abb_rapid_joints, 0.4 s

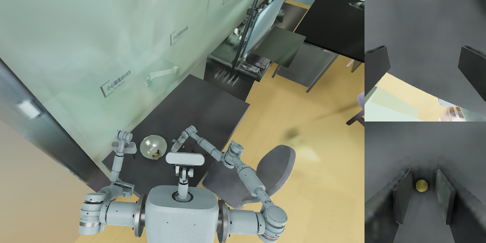R joints 20 106 16 -31 60 66 -13, 581 69 19, 14 21 -97, 85 -53 1, 30. L joints -155 -89 101 -112 -6 132 -15, 443 415 110, -4 0 -100, 1 -100 0, 88. Camera -125 16 1444, 56 1 -83, 6 -100 3
T_ROB_R: MoveAbsJ [19.6,105.9,16.3,-30.6,59.8,65.6,-13.0], vmax, fine, tool0;
T_ROB_R: g_MoveTo 29.8;
T_ROB_L: MoveAbsJ [-154.8,-89.3,101.1,-111.9,-6.2,132.5,-15.1], vmax, fine, tool0;
T_ROB_L: g_MoveTo 88.0;

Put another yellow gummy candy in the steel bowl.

T_ROB_R: MoveAbsJ [20.6,105.5,16.7,-32.0,60.3,67.4,-12.9], vmax, fine, tool0;
T_ROB_R: g_MoveTo 0.0;
T_ROB_L: g_MoveTo 86.9;
